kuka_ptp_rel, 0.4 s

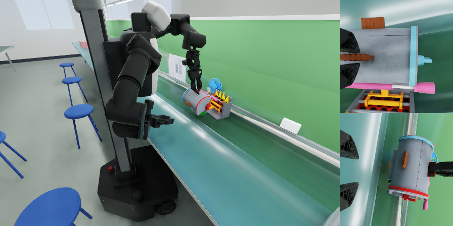R joints 40 -60 50 -117 0 -28 -45, 155 -126 99, 86 41 -29, 45 -89 7, 40. L joints -112 11 -108 -101 -62 -72 -27, 384 2 213, 23 3 -97, 97 13 23, 16. Camera -78 -940 647, 23 83 -51, 96 -27 0

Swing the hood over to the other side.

R: GRIP(40.9)
L: PTP_REL {A1 -1.28, A2 -0.56, A3 -2.31, A4 -3.30, A5 5.80, A6 4.03, A7 -8.72}
L: GRIP(15.1)
